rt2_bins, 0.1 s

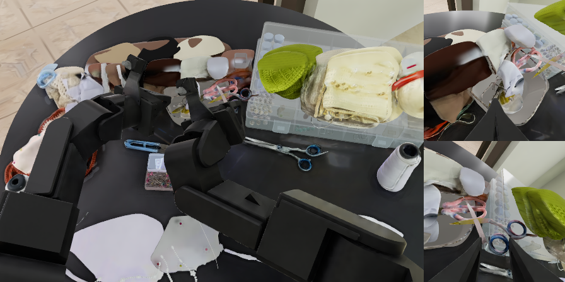R 586 -34 93, 80 -48 -35, -21 -78 59, 33. L 639 88 60, 56 -69 -47, -68 -70 21, 0. Camera 105 42 757, 53 -4 -85, -8 -100 0

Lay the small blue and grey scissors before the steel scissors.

0 124 129 130 131 127 128 181 128 128 128 128 128 128 255
